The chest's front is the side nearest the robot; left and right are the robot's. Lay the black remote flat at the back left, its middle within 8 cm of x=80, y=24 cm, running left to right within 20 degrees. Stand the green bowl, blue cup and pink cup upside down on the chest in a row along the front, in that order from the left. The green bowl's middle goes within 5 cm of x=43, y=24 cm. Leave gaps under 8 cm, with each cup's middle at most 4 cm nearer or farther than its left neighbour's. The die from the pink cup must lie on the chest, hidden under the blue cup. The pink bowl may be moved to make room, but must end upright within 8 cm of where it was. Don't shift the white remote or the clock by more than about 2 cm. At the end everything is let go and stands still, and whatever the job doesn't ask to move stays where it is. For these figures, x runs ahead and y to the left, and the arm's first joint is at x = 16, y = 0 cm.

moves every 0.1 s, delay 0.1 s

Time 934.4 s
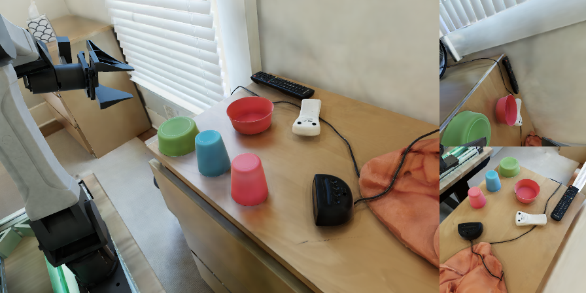C539 R436570413581528552538408491074

R496508502
R496508502
R496508502
R496508502
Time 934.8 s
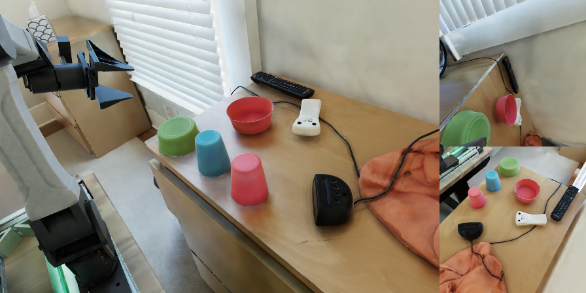C539 R436570413581529552538408491074

R497508502
R498507501
R499505501
R500502501
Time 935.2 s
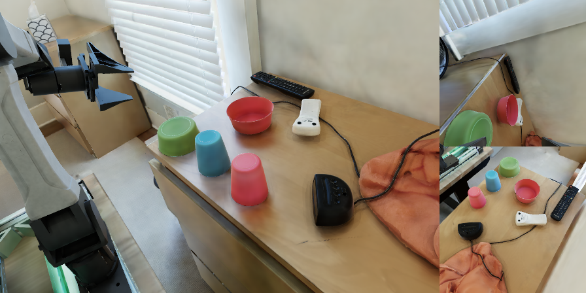C539 R436572413581529552538408492074

hold
hold
hold
hold
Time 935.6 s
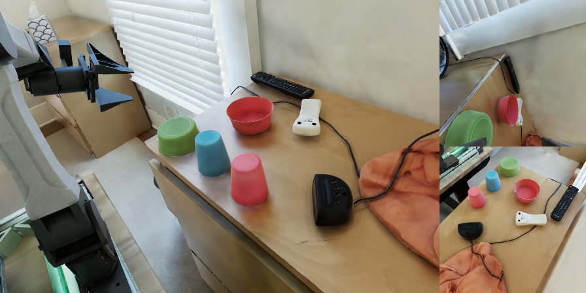C539 R435572413581529552538408492074

hold
hold
hold
hold
